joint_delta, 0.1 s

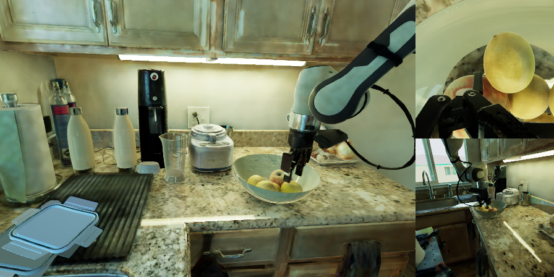R joints 18 19 0 -126 0 148 3, 533 181 102, 2 1 -100, -26 96 0, 70. Camera 105 692 423, 86 -40 -31, -41 -91 3

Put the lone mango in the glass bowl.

R500390500462501415500499
